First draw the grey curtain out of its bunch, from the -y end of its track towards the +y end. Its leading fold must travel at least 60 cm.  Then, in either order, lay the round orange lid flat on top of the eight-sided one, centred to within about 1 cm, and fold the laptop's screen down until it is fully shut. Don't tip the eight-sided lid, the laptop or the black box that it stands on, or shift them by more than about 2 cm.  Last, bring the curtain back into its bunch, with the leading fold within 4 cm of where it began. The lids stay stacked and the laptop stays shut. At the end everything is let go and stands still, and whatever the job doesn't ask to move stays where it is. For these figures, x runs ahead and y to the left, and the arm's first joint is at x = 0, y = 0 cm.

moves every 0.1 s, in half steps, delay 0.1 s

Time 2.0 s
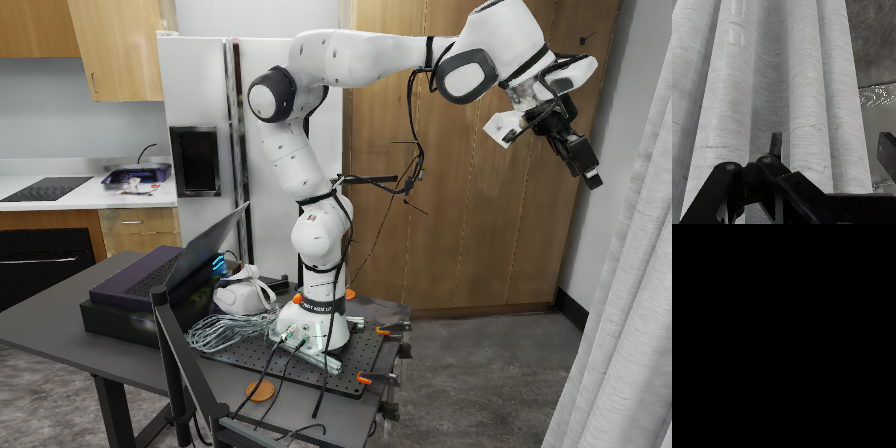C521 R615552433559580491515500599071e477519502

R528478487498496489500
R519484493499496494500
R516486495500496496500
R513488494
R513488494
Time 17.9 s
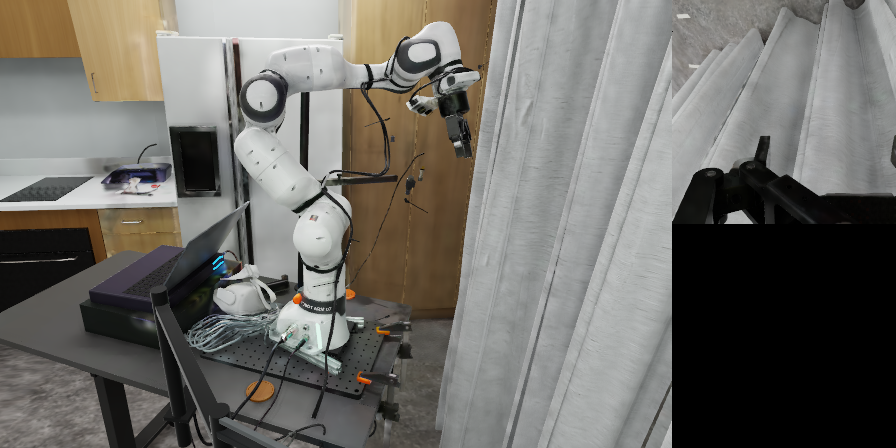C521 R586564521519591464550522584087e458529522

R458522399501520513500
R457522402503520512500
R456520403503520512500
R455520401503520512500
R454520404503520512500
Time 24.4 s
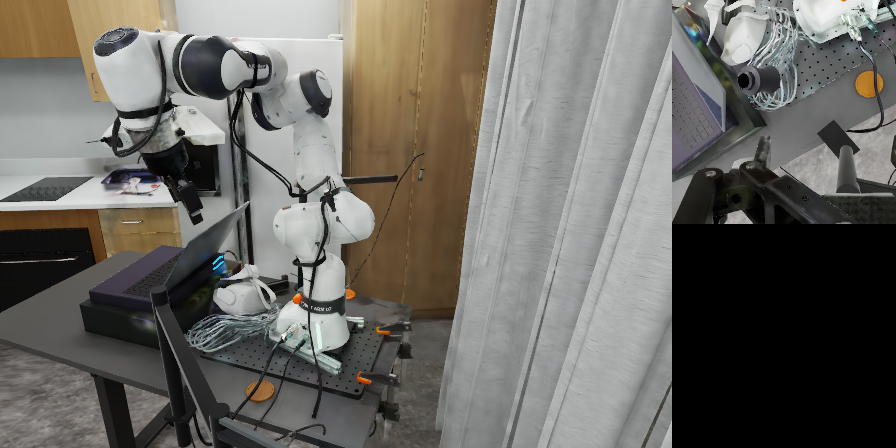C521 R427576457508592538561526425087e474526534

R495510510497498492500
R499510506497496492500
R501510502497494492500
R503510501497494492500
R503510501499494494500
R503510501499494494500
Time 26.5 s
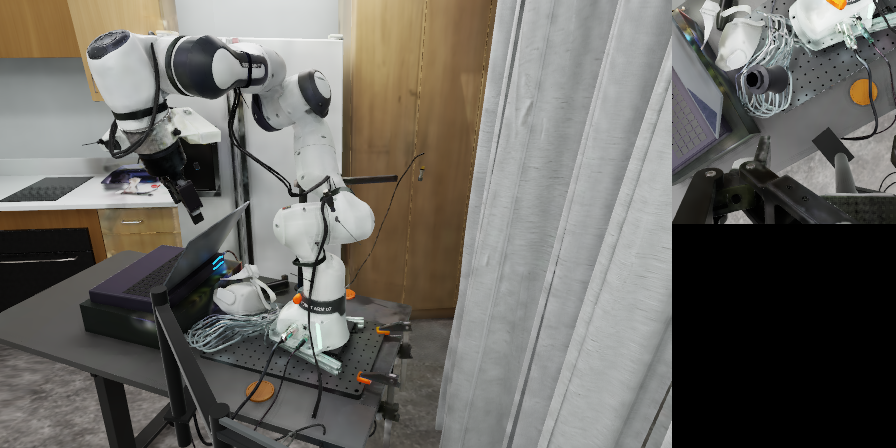C521 R427577459513592537563521425087e475526534

R490504495e600458437
R489506493e588464433
R490506492
R494504494
R499496498
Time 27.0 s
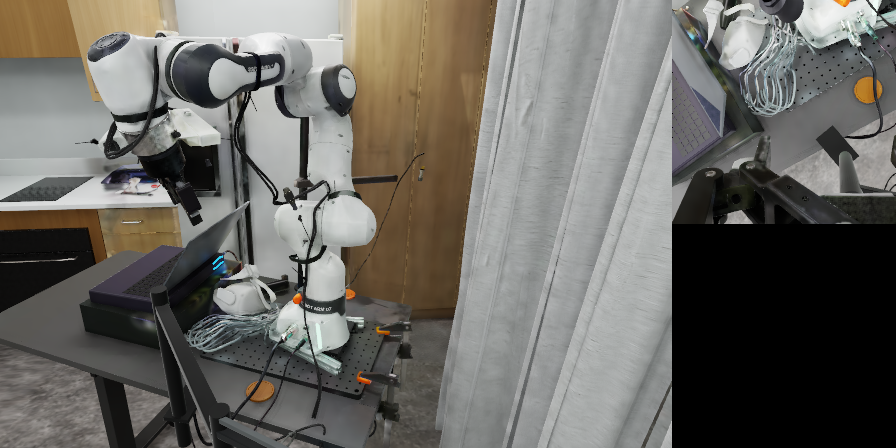C521 R426578458511591539563524426087e489521526

R503490501
R504486502494500501500
R504486502494500501500
R504490502
R504496502
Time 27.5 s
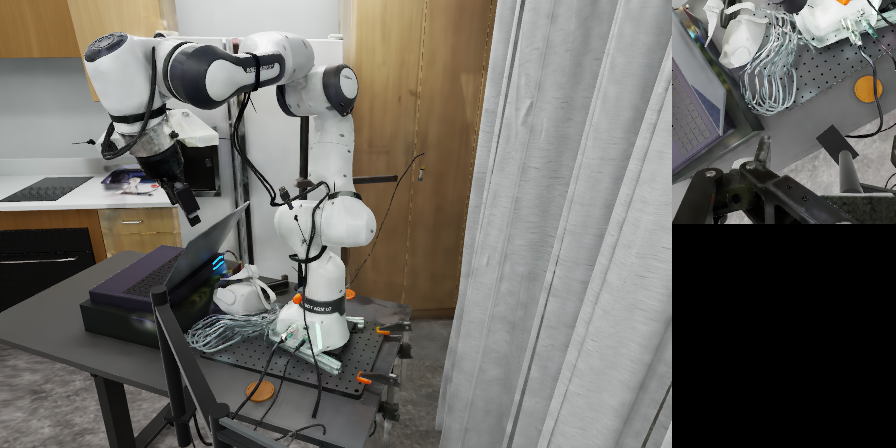C521 R426577458511592538563523426087e490520524

hold
R503504501
R503506501
R503506501
R503506501
R501506502
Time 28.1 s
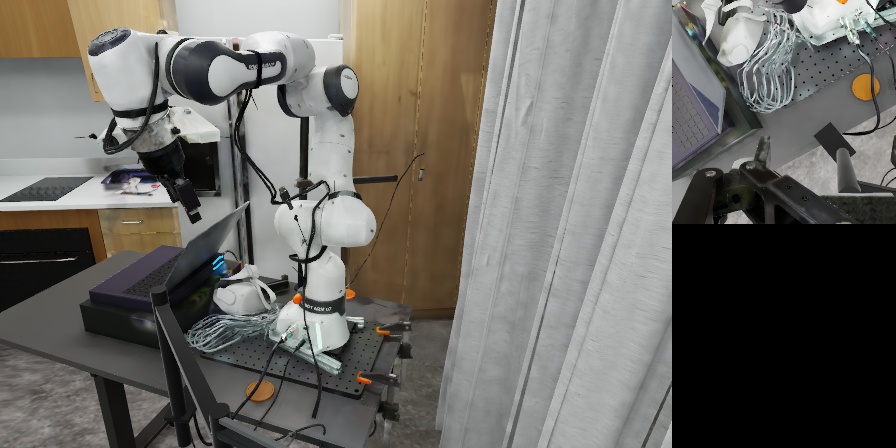C521 R426576458511592537563522425087e491520526

R500504500
hold
hold
hold
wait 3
R495510527513496501474
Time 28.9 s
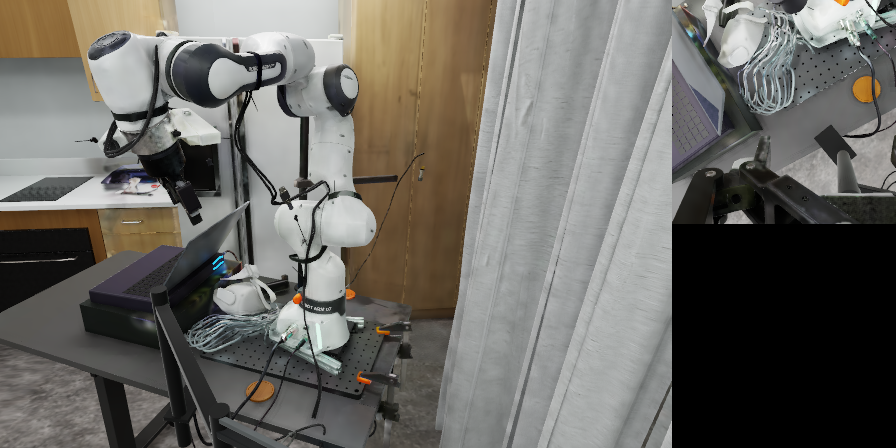C521 R426577458511592537563523426087e491520525

R492522552524490501474
R489534577536484501476
R489540592542478500486
R490540596544476498495
R489540599544476498500
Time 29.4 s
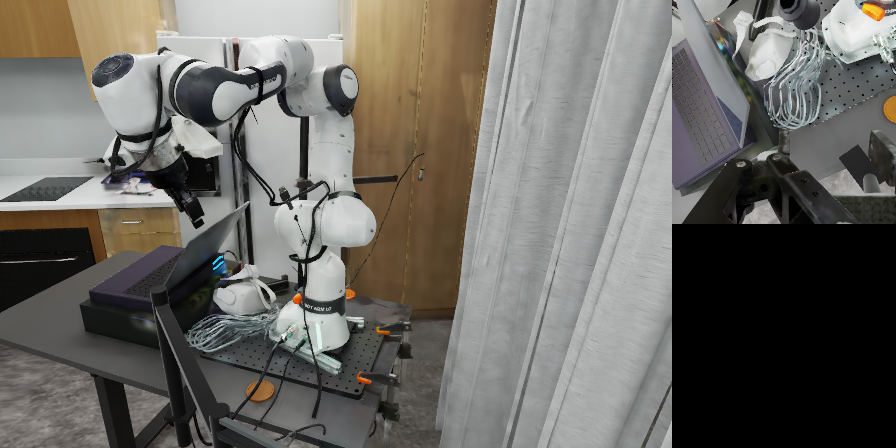C521 R425582467508585551567534434061e491520525

R489538599544476498500
R490536601544476498500
R490536601544476498500
R490534601542476500500
R489536599542474500500
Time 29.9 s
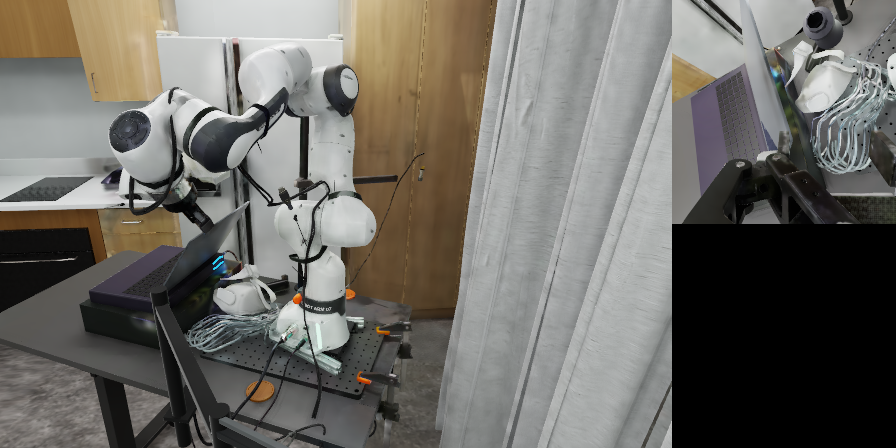C521 R422590483500568573574549454062e491520525

R488538597544474498500
R484544595534478498500
R479552591523484500500
R474556582513488499500
R469558571503490498500
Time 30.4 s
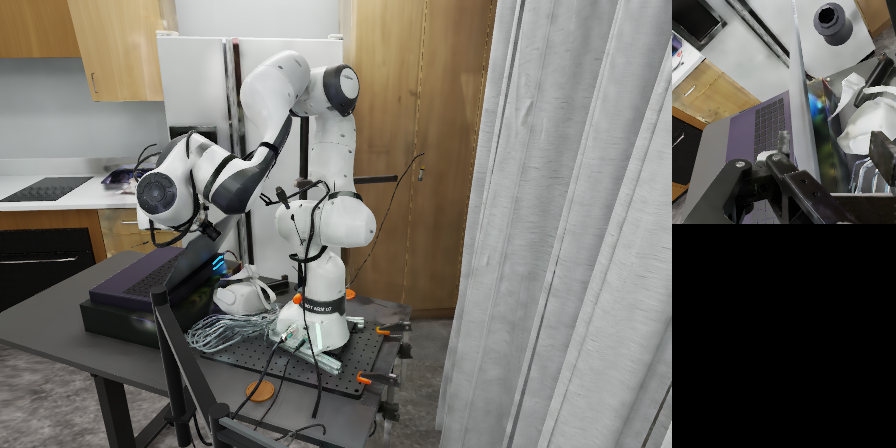C521 R420598499492549587578558475062e491520525

R471556559499492498500
R472550546496492498500
R479534530496494498500
R480528524494494499500
R481524522494494499500
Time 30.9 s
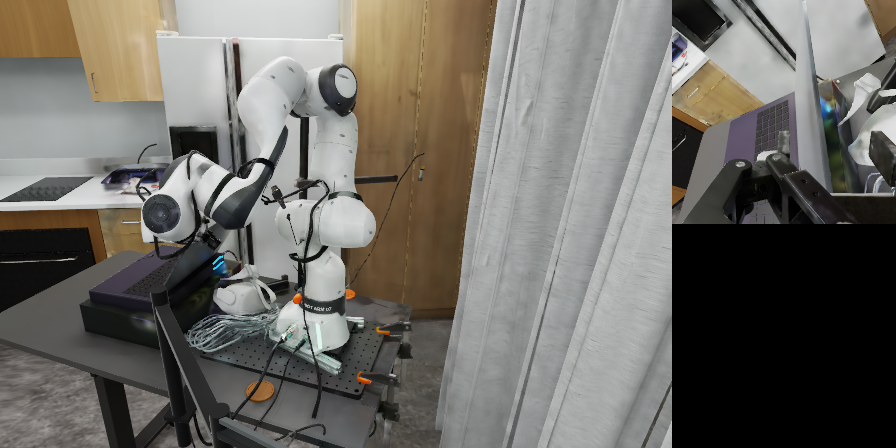C521 R416607508491547588578558477062e491521527

R481524522497494499500
R482524521497494499500
R483522518497494499500
R485520517
R485520517
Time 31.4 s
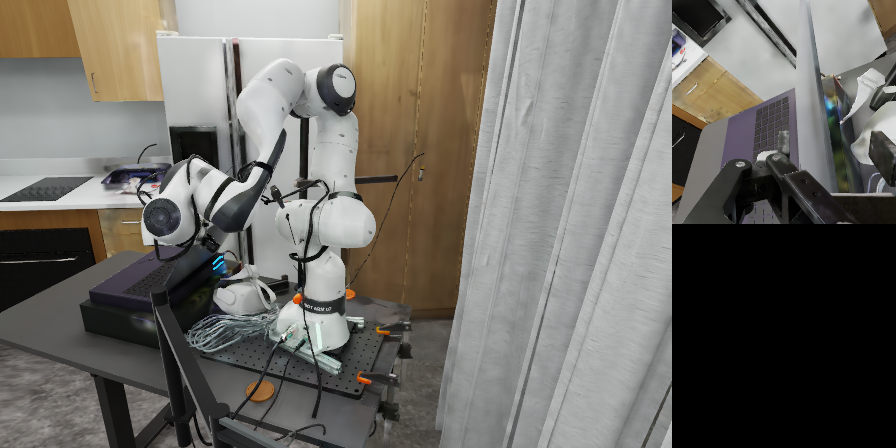C521 R414610511491547588578558477062e491521527

R485520517
R485516514
R488510510
R488508507
R489506505
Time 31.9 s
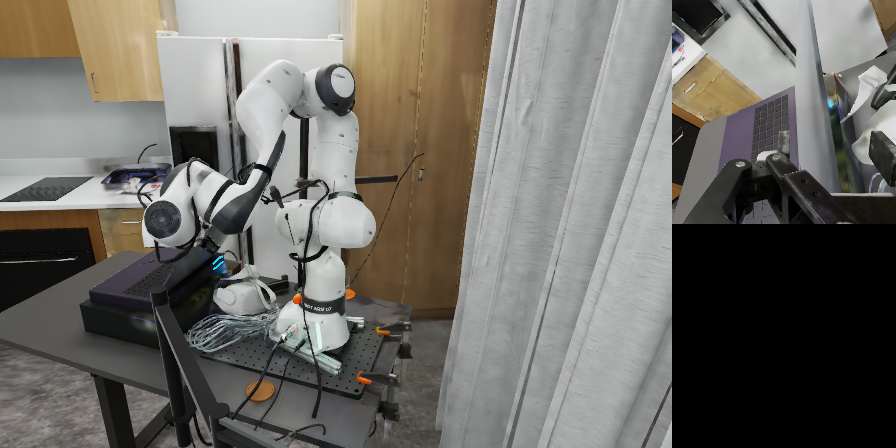C521 R414612512490548587579558477062e491521528

R489506505
R489506505
R492504505
R494504506
R497502502
hold
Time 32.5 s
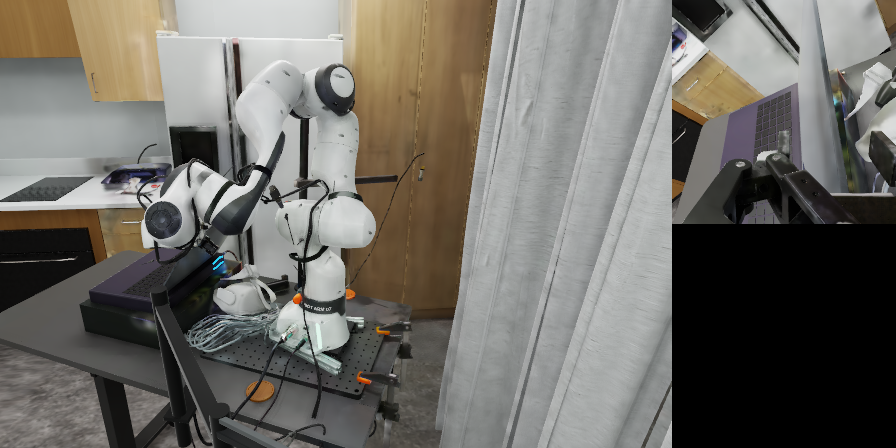C521 R412613513489548587579558478062e491521528

hold
hold
hold
R500498500500500500460
R500498500500500500460
